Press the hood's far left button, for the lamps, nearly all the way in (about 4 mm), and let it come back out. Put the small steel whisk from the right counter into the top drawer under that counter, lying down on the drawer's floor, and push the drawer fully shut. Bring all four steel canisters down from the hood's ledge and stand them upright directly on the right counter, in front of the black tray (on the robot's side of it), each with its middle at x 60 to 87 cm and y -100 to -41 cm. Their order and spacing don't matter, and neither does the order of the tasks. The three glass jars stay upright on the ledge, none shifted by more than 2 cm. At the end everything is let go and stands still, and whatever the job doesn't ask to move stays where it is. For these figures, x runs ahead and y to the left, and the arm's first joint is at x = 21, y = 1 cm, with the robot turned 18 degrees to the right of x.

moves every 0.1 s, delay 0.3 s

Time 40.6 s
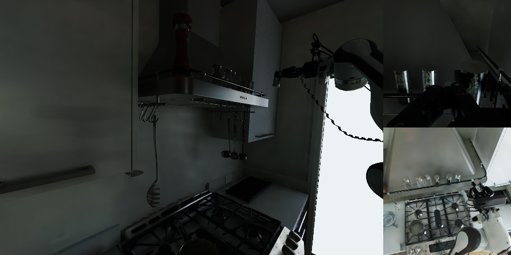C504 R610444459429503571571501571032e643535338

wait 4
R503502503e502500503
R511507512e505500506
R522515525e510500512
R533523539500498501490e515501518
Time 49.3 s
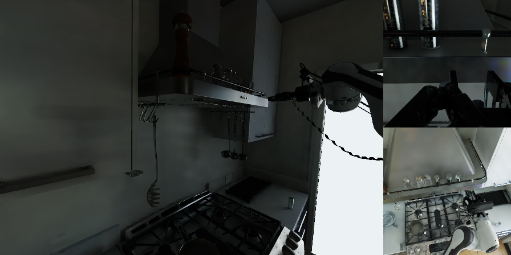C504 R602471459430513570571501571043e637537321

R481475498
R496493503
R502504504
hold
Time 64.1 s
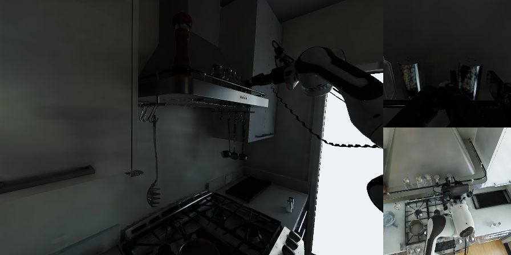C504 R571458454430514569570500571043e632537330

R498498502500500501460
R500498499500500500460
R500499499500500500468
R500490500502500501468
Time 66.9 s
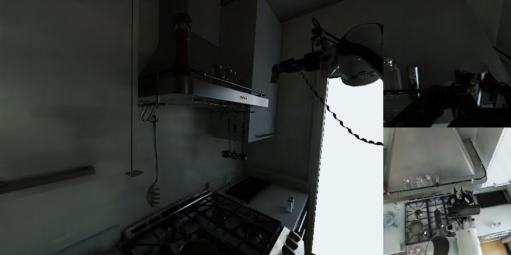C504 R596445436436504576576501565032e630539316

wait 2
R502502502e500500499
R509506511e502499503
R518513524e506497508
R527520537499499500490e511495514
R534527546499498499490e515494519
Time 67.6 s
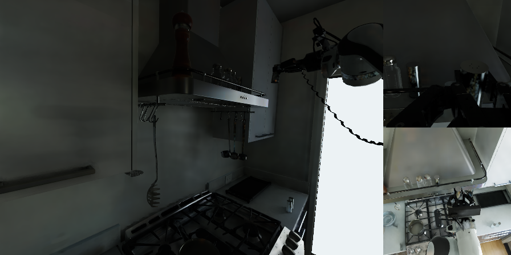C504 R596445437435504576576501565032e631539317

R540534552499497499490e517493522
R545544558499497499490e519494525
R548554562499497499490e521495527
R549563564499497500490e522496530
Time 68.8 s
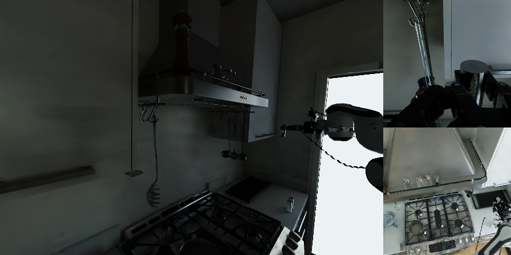C504 R653528508430509570571503570032e656538351

R523612518e523518534
R517610510501501500490e520519532
R514605502500502499490e518519528
R511598496500503499490e517519524
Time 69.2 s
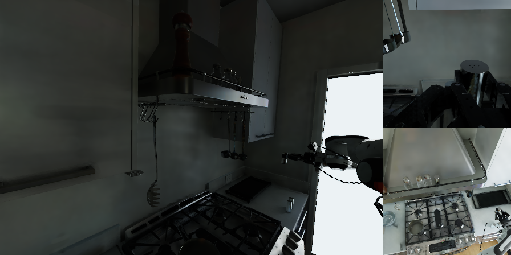C504 R666579519430509570571503570032e666544365

R507590492500502499490e515520523
R504582489500502498490e513519521
R502570487e511517517
R500556487499502498490e508514513
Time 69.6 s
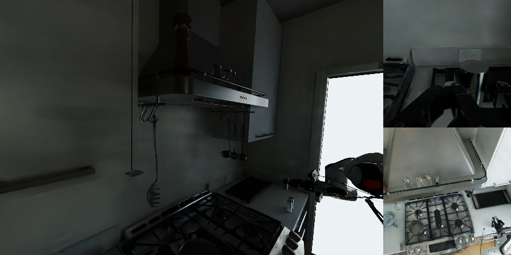C504 R671618518432511573573502568032e673551376

R499546489e506512511
R499532492e504509508
R499516496e503506505
R500505499e501501501
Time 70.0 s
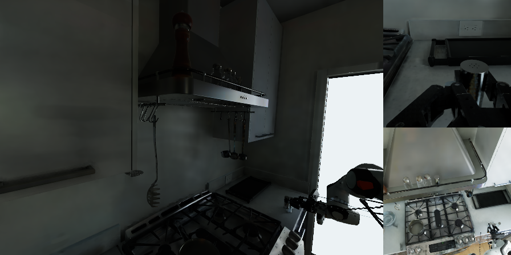C504 R672648512434513574575501566032e678558383

hold
R500498501
hold
hold
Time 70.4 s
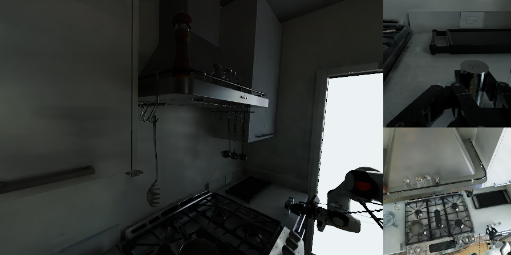C504 R671654510434514574575501566032e679561385

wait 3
R500506500
R500512500
R500512501
R500507501
R500501501500501499514
R500501500500501499511
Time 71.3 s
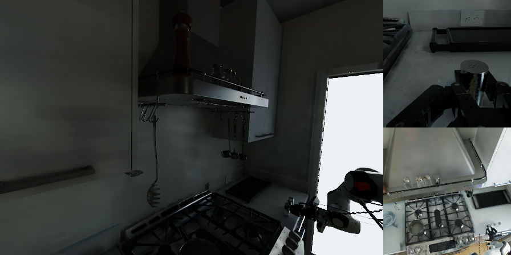C504 R671657510434514574575501566032e679562386

R501494498500500499511
R503488496500500500505
R504469491
R502455486
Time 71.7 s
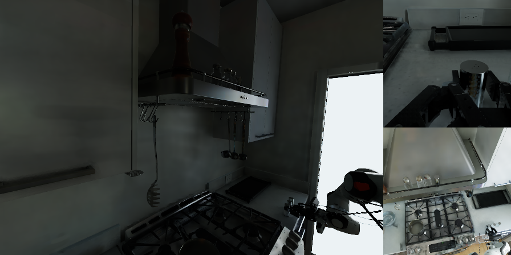C504 R671658511435514575575501566040e679562386

R488451479
R474457475
R466464473500499500500
R470460474
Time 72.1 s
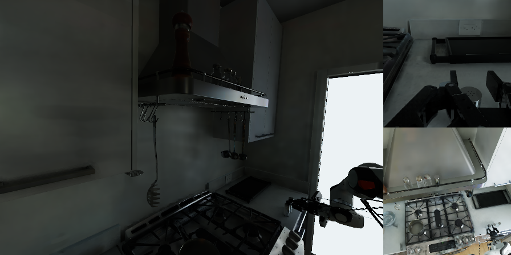C504 R672640506435513575575501566043e674553377

R473459474500500500460
R471459474500500500460
R469460475500500500460
R470460475500500500471
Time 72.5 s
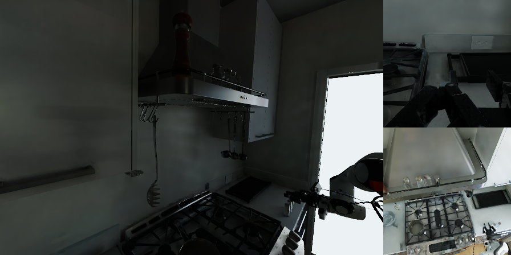C504 R658622495434512574574500567040e663542361

R471460474500500500481
R471460474499500500492
R471461475
R471460475500500500500
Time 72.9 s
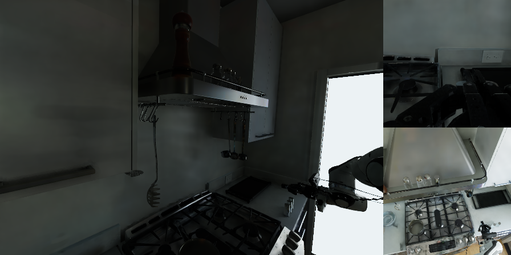C504 R645604485433511573574500568000e651536342

R471460475
R471461475
R471461475500500500500
R471461475
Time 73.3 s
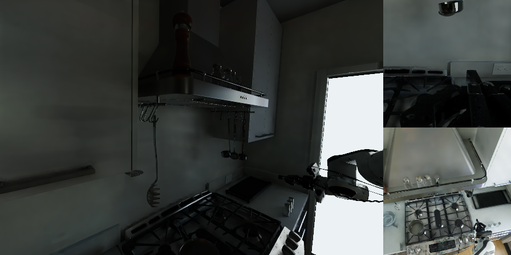C504 R634588476432510573573501568000e642536324

R472461476
R471461476
R471461476500500500500
R472461476
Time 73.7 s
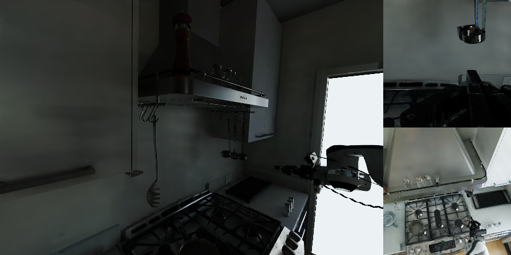C504 R621569466432509572573501569000e634541306

R472462477
R471461477
R471460477500500499500
R473461478
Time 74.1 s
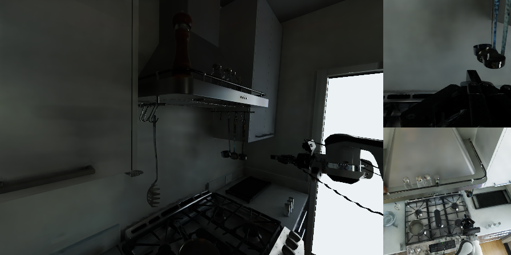C504 R607549454431508572572501569000e630549291

R473460478
R472460478500500500500
R471460477
R472461479
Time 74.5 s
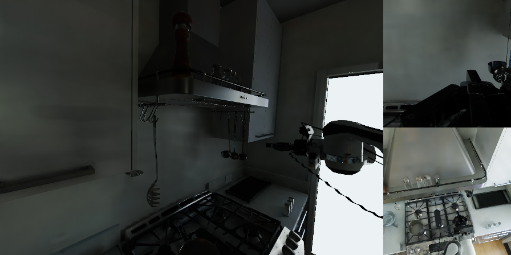C504 R596533444430507571571500570000e628555284

R471460479
R471459478500501500500
R472460479
R472460479
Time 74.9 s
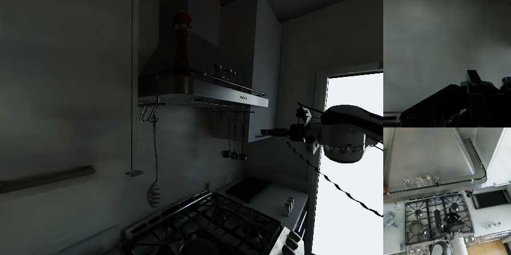C504 R581513432429506570571501571000e626559280

R471459480500500500500
R471459480
R472460480
R471459480
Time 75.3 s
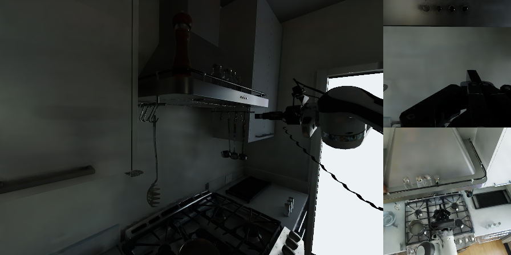C504 R570497423429505570570501571000e623560280

R483476490
R496495502
R503505507
hold
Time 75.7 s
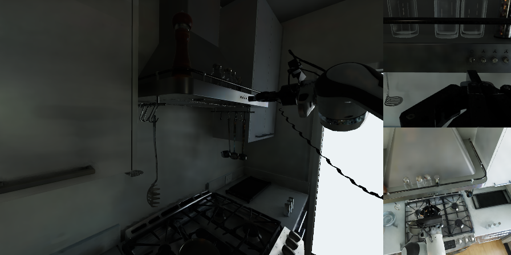C504 R558480413429505570570501571000e620559283

hold
R501501502
R501501502
hold
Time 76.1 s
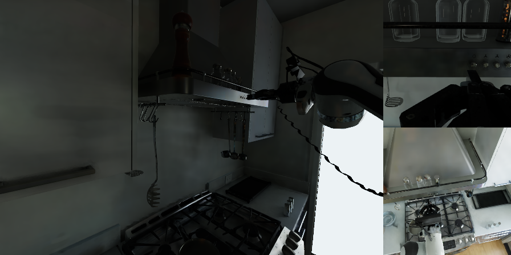C504 R558480414429505570570501571000e619559284

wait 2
R499499503
R497498505
R496496506
R496496506
R497497503
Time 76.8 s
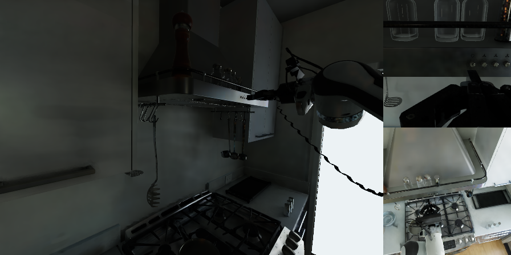C504 R558480415429505570570501571000e619558285

R496499503
R495499504
R495499505
R496498505
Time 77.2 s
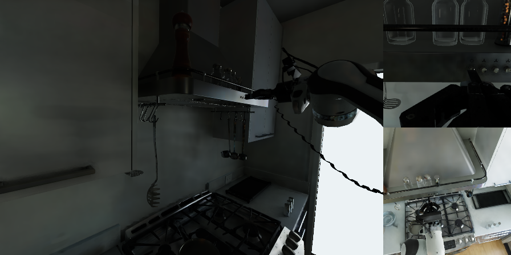C504 R557479417429505570570501571000e618557287

R496498504
R495499503
R496499503
R497499503
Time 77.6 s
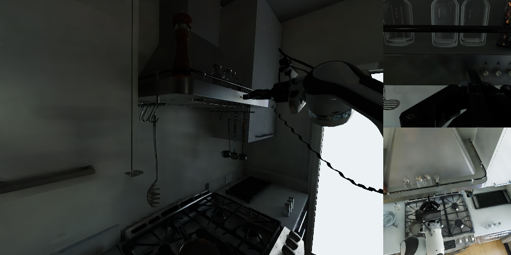C504 R555479419429506570571500571000e618556288

R497499503
R497499503
R496499503
R496499503
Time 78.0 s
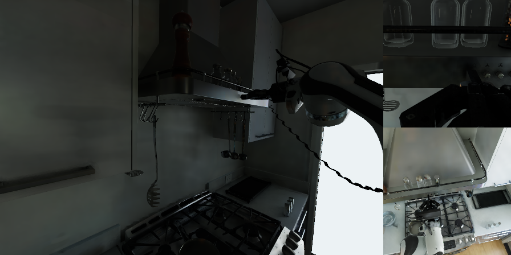C504 R554479420429506570571501571000e617556289

R496499503
R500500500
hold
hold
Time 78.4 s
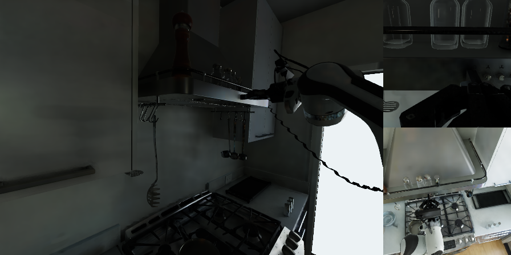C504 R553479421429505570571501571000e617556289

hold
R509498493500500500540
R518497485500500500540
R525484492499500498540
R524473505497500497530
R523462520496500497520
R521461522497500497510
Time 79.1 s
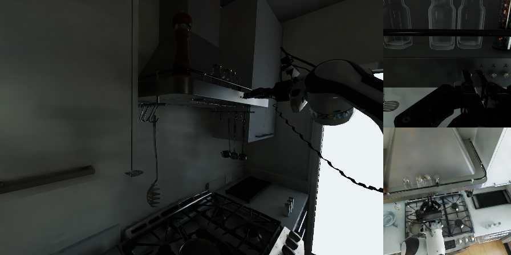C504 R559476417429505571571500571022e619554291

R510469519498500497500
R500476519498500498500
R493482523498500498500
R492484524498500498500
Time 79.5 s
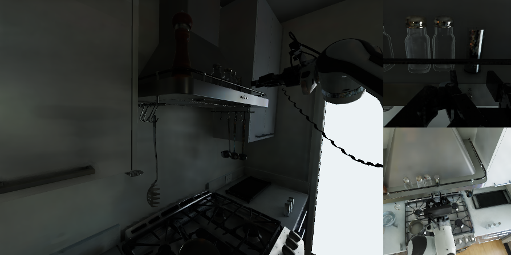C504 R568462426430511570571500571043e622546303

R495490513
R498496503
R499500496
R500501498
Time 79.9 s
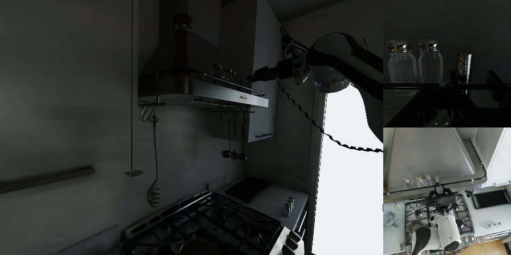C504 R566456434429514570570500571043e625541314

hold
hold
hold
hold
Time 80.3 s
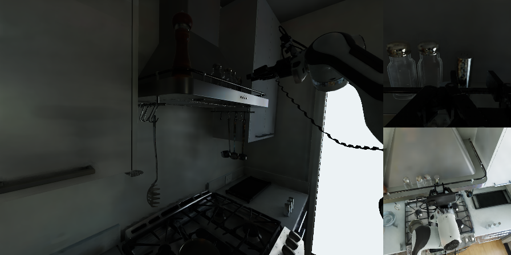C504 R566455434430514570570500571043e625541316

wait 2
R492502507
R485504514
R482504519
R486501517
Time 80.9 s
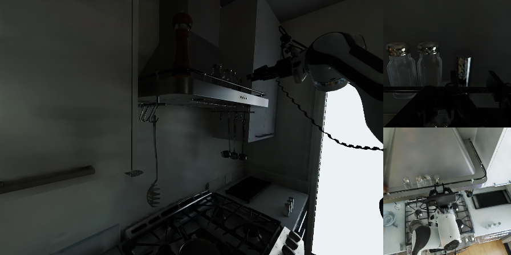C504 R565456434430514569570500571043e625541317

R489499512
R489499511
R490500511
R491500510
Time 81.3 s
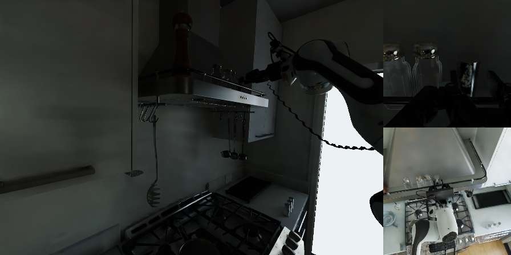C504 R558458440430514570570500571043e624540321

R496499506500501501460
R499498502500501500460
R500499501500500500460
R499499501500500500468
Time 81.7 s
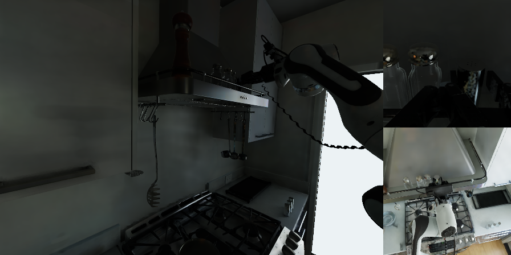C504 R555458444430514570571501571041e623540324

R499490502502500502468e496501507
R499480501503500503468e496500512
R501470500505500505490
R502465498506499506490
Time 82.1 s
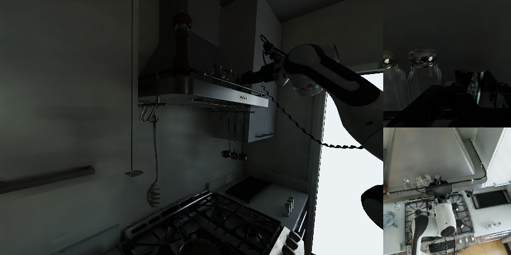C504 R555457444430514570571501570032e623540326

R513475490504500505490
R522489483501502502490
R526498476
R526501476500502500490
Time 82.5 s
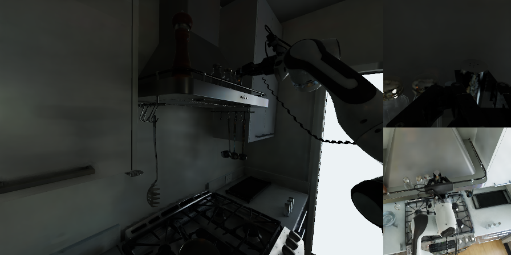C504 R556446443430505571571500570032e623540329

R528503480500502500490
R526501479500502500490
R515501486
R513501490500501500490
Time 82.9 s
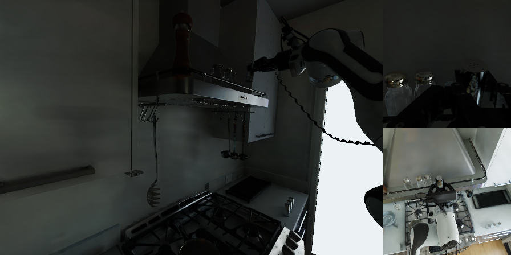C504 R567444435432504574574501568032e624541321

R513501491e494504491
R515500487500501500490
R512501489
R508501493
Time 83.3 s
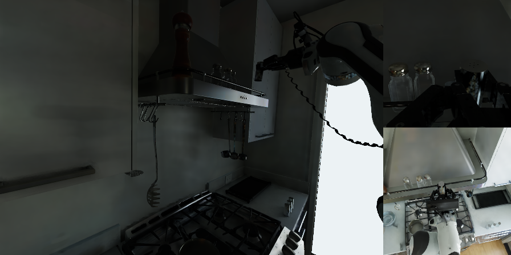C504 R575445428434504575575501566032e623542314

R507500494501500500490
R506500494
R505501495
R506500495
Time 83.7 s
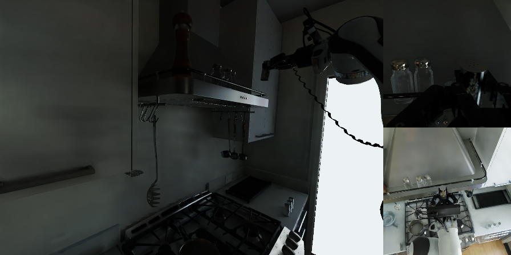C504 R580445425435504576576501565032e622543311

R506499495500500500490
R504500496
R501501498
hold
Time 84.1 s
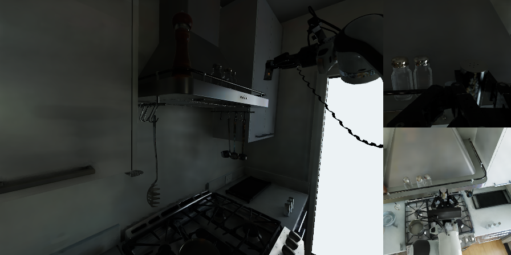C504 R582445423435504576576501565032e622544310

hold
hold
hold
R503500502e500500500
